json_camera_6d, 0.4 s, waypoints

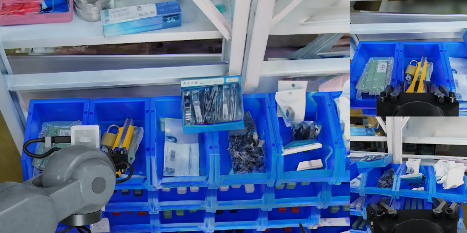R 264 184 955, -16 -61 77, 98 -16 7, 89. L -129 66 1024, -1 -10 99, 100 -4 1, 41. Camera 968, 0 -58 -81
{"right": {"position": [0.264, 0.184, 0.955], "rotation": [-0.080, -0.773, -0.629, 0.984, -0.161, 0.073], "gripper": 0.089}, "left": {"position": [-0.129, 0.066, 1.024], "rotation": [-0.039, -0.994, -0.104, 0.999, -0.040, 0.010], "gripper": 0.041}}

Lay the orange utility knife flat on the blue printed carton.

{"right": {"position": [0.264, 0.184, 0.955], "rotation": [-0.080, -0.773, -0.629, 0.984, -0.161, 0.073], "gripper": 0.089}, "left": {"position": [-0.111, 0.067, 1.032], "rotation": [-0.044, -0.993, -0.112, 0.999, -0.045, 0.007], "gripper": 0.042}}
